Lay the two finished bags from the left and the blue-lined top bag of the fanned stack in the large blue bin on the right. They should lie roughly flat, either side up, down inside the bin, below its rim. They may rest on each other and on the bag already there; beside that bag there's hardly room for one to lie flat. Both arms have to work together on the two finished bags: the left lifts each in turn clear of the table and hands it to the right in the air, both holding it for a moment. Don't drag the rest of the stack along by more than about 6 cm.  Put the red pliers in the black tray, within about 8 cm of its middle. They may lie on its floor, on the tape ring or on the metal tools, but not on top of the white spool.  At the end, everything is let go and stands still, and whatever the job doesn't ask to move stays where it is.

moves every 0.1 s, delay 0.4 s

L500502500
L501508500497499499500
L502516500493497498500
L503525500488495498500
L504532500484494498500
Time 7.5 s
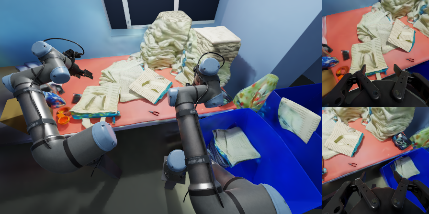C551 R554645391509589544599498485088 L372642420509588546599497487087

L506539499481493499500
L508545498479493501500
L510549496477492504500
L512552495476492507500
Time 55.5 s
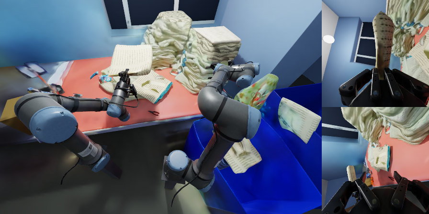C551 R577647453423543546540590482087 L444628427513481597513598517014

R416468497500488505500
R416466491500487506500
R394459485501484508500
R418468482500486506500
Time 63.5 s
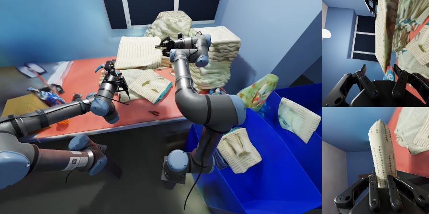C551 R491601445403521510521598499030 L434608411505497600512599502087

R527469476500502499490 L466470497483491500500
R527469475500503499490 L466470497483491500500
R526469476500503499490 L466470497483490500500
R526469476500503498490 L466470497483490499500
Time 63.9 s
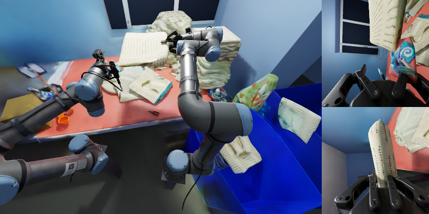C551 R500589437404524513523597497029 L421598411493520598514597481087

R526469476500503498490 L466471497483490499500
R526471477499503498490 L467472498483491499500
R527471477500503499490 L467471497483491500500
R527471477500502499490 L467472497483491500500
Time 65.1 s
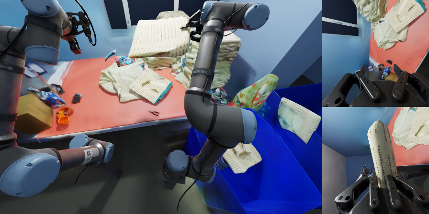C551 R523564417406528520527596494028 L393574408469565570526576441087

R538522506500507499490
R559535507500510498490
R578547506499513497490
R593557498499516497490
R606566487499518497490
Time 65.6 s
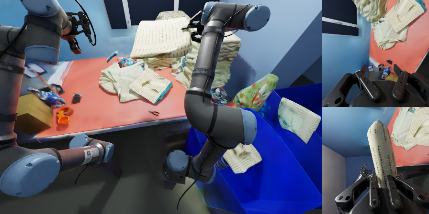C551 R526566418407528522528596493028 L393573408469565570526576441087

R613573473499519497490
R616577457498520497490
R615583440498521498490
R608585423498521498490
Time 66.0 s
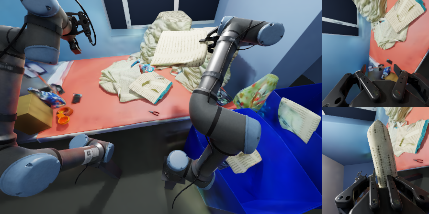C551 R555584419413531538529595488028 L393573408469565570526576441087

R566555447499513499490
R557554440499513499490
R555561425499515499490
R566581393499520499490
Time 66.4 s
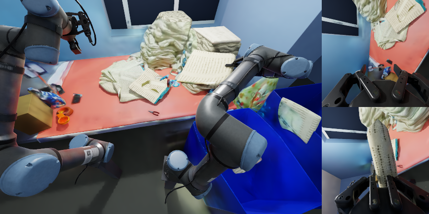C551 R597612402427535558528594479028 L393573408469565570526576441087

R548575394499519500490
R532568399499517500490
R518560407499515501490
R508552420500513500490
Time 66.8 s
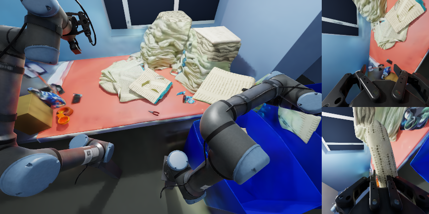C551 R621635376440537571525593472026 L393573408469565570526576441087

R502542435501511501490
R498531452501508500490
R497519471500505500490
R498509487
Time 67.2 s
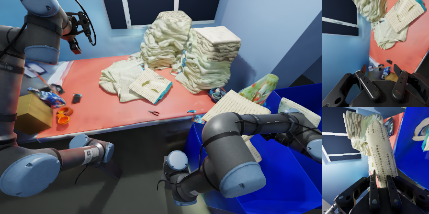C551 R633660340456538581518593467026 L393573408469565570526576441087

R499502497
hold
hold
hold
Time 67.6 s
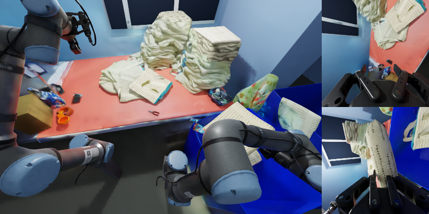C551 R633670324464537586515593466026 L393573408469565570526576441087

R505504500
R519514502500500501490
R540531506499501502490
R559549511499502502490
R571566514498504502490
R577582518499504503490
R577596521498504504490
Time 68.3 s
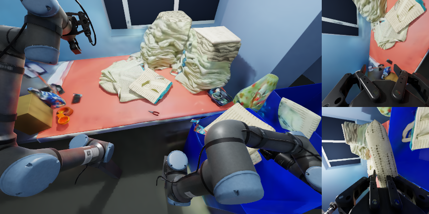C551 R637673324464538586514593465026 L393573408469565570526576441087

R573608524499504504490
R564614525499504503490
R553616526500504503490
R540613525499503503490
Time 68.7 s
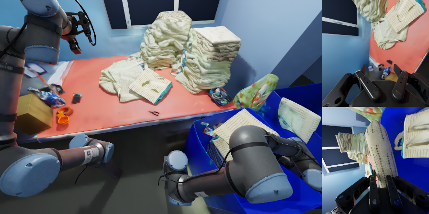C551 R662698329467538586510592463026 L393573408469565570526576441087

R528605523499503503490
R517590519500503503490
R510570515501502503490
R504544509
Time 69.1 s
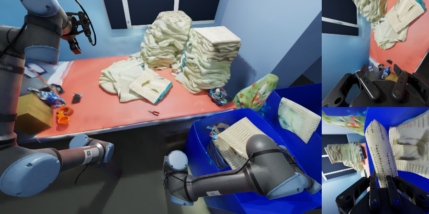C551 R685739338470538587504592461026 L393573408469565570526576441087

R501519504
R500505501
hold
hold
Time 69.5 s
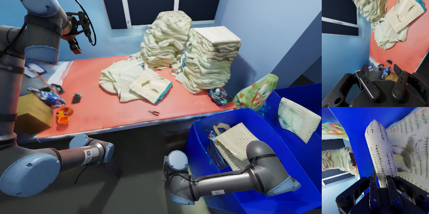C551 R691770345471537588500592461026 L393573408469565570526576441087

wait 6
R500506501499500499540
R500512500498500497540
R500517500497499496540
R498518499498499497540
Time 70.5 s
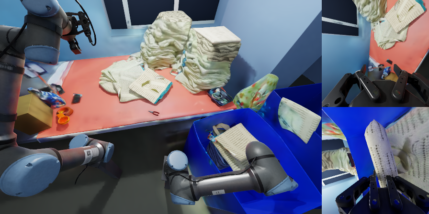C551 R691773345471537588500592461025 L393573408469565570526576441087

R499518500498499498530
R500517500498499497517
R500517500497499497500
R499517500498499497500
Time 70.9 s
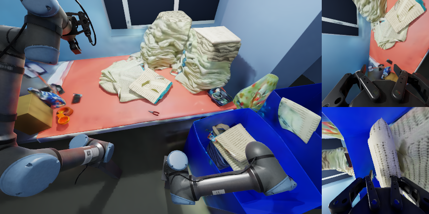C551 R692777346472540587503591459055 L393573408469565570526576441087

R499512500
R501508494498499498509
R504504488496499497509
R505505484495499496508
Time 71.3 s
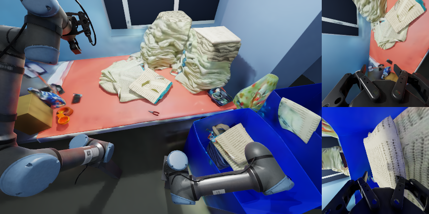C551 R692783346473543586507590457078 L393573408469565570526576441087

R506504483495499496500
R506502484495499496500
R507502483495499496500
R506502483495499496500
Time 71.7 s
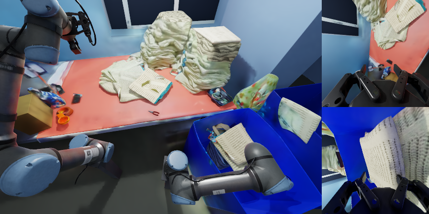C551 R692786343473546584510588454087 L393573408469565570526576441087

R506502483495499496500
R508485477489500495500
R510467471483500494500
R509448473482500494500
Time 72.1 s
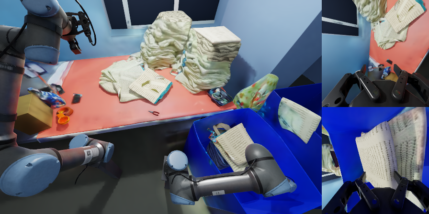C551 R694788338474553581514585449087 L393573408469565570526576441087

R506441481485500495500
R495444494492501497500
R486451501497502499500
R478452505
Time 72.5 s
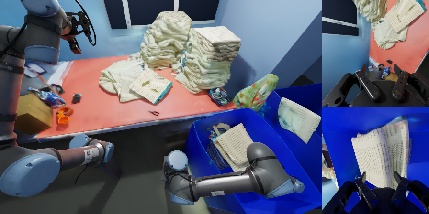C551 R697782330477566572520575437087 L393573408469565570526576441087

R475445506501502500500
R473441507
R473442507500503500500
R473442507
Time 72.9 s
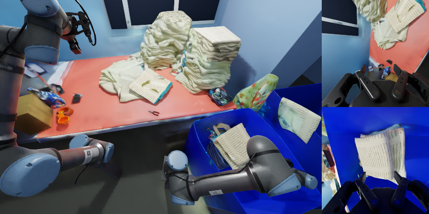C551 R694763327480573565522568430087 L393573408469565570526576441087

R472442507500503500500
R472442508
R472443507501503500500
R470445510501504500500
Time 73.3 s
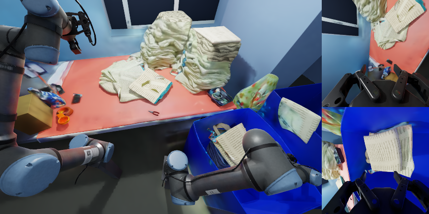C551 R685742329482573566520569430087 L393573408469565570526576441087

R466447512502505500500
R464449515502505500500
R464450515502506500500
R463450516502506500500
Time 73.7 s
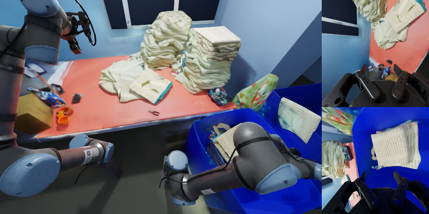C551 R675722332484572567517569430087 L393573408469565570526576441087

R463450516502506500500
R463450515502506500500
R464451515501506500500
R463451515501506500500
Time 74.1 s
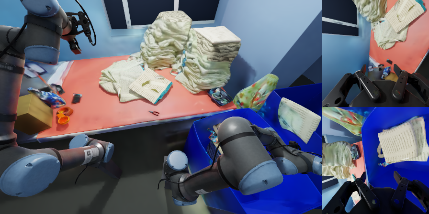C551 R662703337488571570512571431087 L393573408469565570526576441087

R463451516502506500500
R463451515502506500500
R463451515502506500500
R463451515502506500500
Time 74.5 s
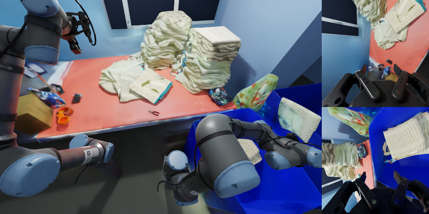C551 R648685343493569572507572431087 L393573408469565570526576441087

R463451515502506500500
R463451515502506499500
R463452515501506499500
R463452515501506500500
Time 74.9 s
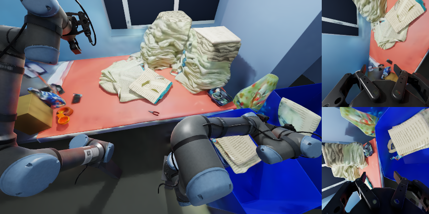C551 R635667349499567574502574433087 L393573408469565570526576441087

R463452515502506500500
R464451515502506500500
R464450515502506500500
R464451515502506500500
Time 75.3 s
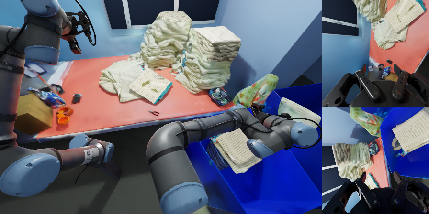C551 R621649355505565575497576435087 L393573408469565570526576441087

R463450515502506500500
R467455514502505500500
R471459512501505500500
R483477506501503500500
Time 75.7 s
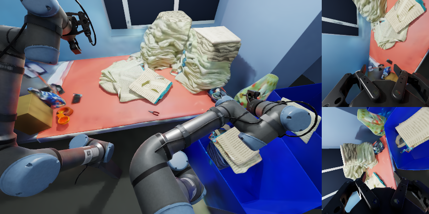C551 R608631360510564576492577437087 L393573408469565570526576441087

R492490502
hold
hold
hold
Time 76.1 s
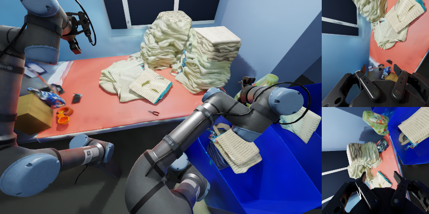C551 R596615365515562577488578439087 L393573408469565570526576441087

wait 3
R502502503
R505507511499500500500
R509515525497501501500
R513524541496501503500
R514533555495501504500
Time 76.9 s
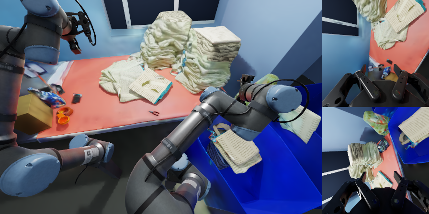C551 R595614365515562577488579439087 L393573408469565570526576441087

R511541568495501503500
R504548581494502502500
R495555592494503502500
R483562601494503502500
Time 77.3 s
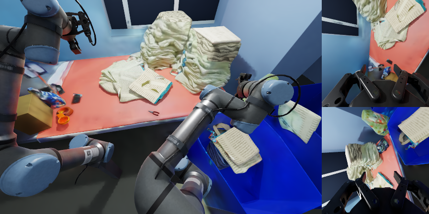C551 R599620375515565575486576437087 L393573408469565570526576441087

R468568605495504501500
R451572606496504499500
R433575603498504498500
R416576597500503497500
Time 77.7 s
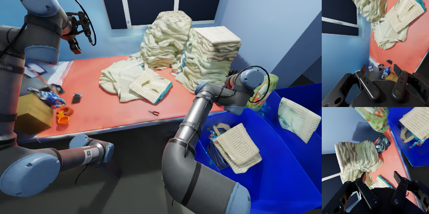C551 R600638406515570569482571432087 L393573408469565570526576441087

R402577586502504497500
R390576573503504497500
R382573556506503497500
R377569539508502497500
